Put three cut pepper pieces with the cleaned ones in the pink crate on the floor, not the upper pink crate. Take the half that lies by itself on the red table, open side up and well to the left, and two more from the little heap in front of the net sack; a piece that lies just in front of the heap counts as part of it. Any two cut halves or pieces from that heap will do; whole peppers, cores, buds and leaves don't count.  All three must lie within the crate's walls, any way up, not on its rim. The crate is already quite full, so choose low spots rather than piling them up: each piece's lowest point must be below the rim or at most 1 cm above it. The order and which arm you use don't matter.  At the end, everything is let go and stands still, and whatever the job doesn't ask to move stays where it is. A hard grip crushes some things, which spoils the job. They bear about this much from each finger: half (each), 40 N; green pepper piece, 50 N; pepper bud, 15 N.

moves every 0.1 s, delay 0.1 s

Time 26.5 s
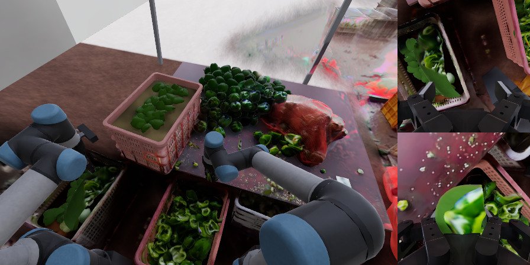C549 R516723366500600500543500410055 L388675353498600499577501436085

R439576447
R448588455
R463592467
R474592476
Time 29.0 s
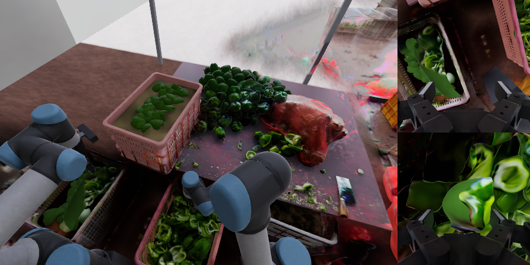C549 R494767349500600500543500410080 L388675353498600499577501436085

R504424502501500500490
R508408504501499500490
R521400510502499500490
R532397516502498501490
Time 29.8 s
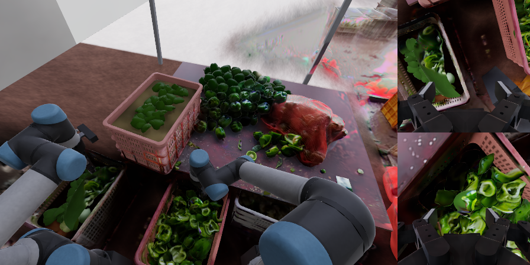C549 R505728355500600502545502411070 L388675353498600499577501436085

R594457547505496500500
R599469548505496500500
R602480549505496500500
R604488550505496500500
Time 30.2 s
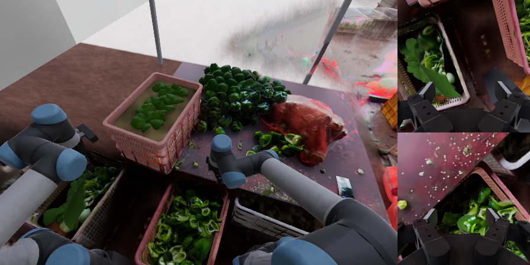C549 R527716366499600507548506413070 L388675353498600499577501436085

R604494550505496500500
R604498550505496500500
R605500551505495500500
R605500551505495500500
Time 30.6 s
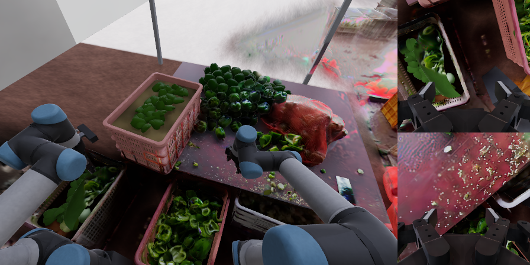C549 R551714379499599511551510415070 L388675353498600499577501436085

R605502551505495500500
R605502552505496500500
R604504553505496501500
R604506553505496501500
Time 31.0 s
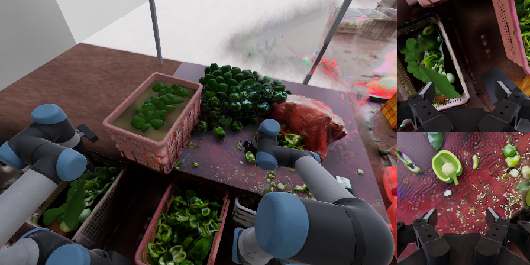C549 R576714391498599514555513417070 L388675353498600499577501436085

R602512554504497500500
R600516553504497500500
R586524548503498500500
R573530543
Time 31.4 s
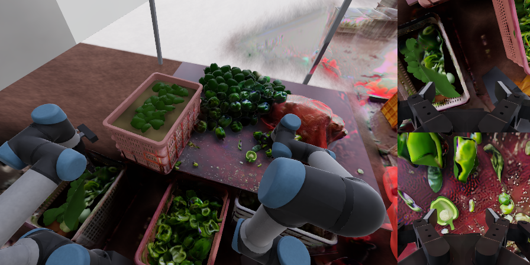C549 R600716403497598518557516419070 L388675353498600499577501436085

R552530532
R534529523
R520521514
R511514507
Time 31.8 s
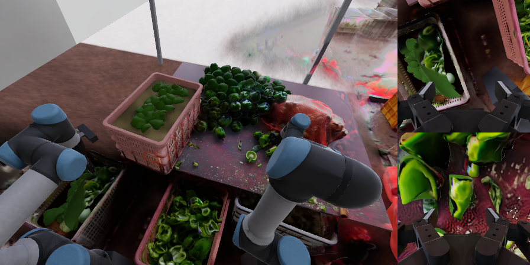C549 R614723412497598519558517420070 L388675353498600499577501436085

R506507504
R504503502
R503501501
R502500501
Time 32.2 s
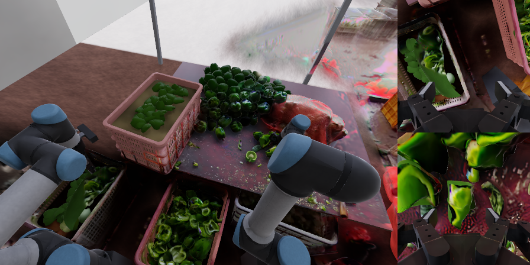C549 R616726413497598519558517420070 L388675353498600499577501436085

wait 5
R499507500
R499513501
R498528503
R497541504
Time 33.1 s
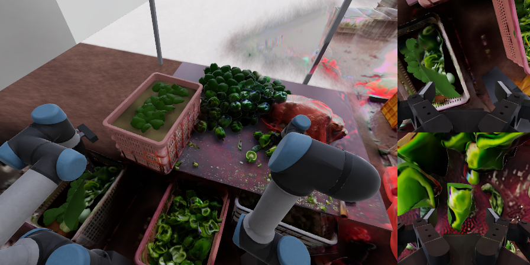C549 R617727414497598520558518420070 L388675353498600499577501436085

R496545505
R496546505
R496539504
R496533503
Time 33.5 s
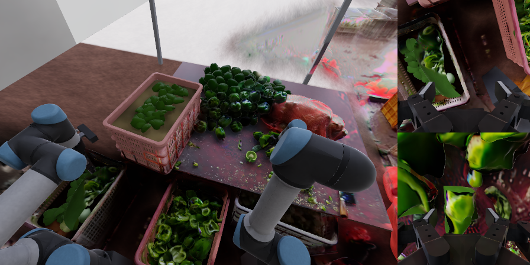C549 R617736415497598520558518420070 L388675353498600499577501436085

R496523502
R496515501
R496509499499500500460
R497505499499500500460
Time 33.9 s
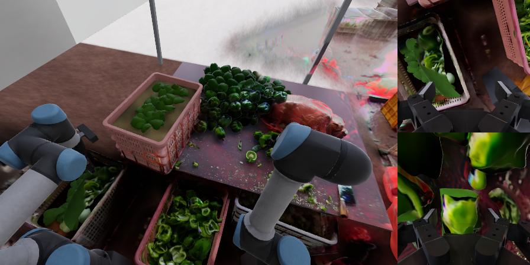C549 R617742417497598520558518420070 L388675353498600499577501436085

R497503498499500500460
R497503498
R498502498500500500460
R498502498500500500460
